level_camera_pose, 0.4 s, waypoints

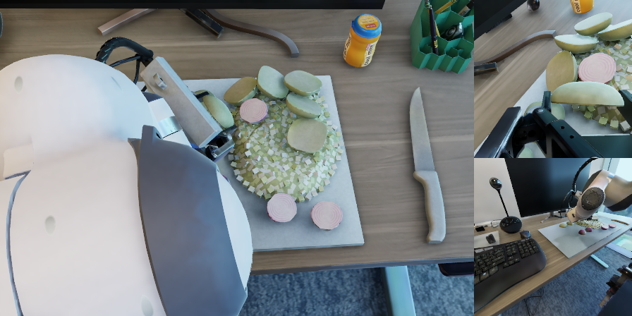R 14 781 585, 56 46 68, 65 25 -71, 70. Camera 861, 5 84 54, 100 -6 0
R503695396556546568565525429070

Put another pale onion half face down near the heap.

R498703394557538573579500438030
